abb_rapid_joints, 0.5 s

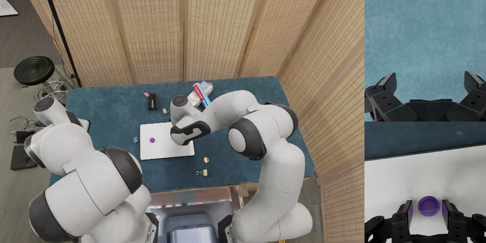R joints 9 30 24 -123 -23 149 94, 467 62 30, 0 0 -100, -100 -1 0, 39. L joints 53 -16 -14 -151 -6 135 89, 319 507 198, 0 0 -100, -100 1 0, 85. Camera -97 45 1128, 51 0 -86, 2 -100 1
T_ROB_R: MoveAbsJ [9.0,30.0,23.7,-123.2,-23.0,148.9,93.8], vmax, fine, tool0;
T_ROB_R: g_MoveTo 38.6;
T_ROB_L: MoveAbsJ [52.6,-16.3,-14.0,-151.0,-5.6,134.8,88.8], vmax, fine, tool0;
T_ROB_L: g_MoveTo 84.9;

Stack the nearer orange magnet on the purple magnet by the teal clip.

T_ROB_R: MoveAbsJ [3.2,18.4,28.1,-133.7,-16.6,148.8,88.3], vmax, fine, tool0;
T_ROB_R: g_MoveTo 38.7;
T_ROB_L: g_MoveTo 85.0;
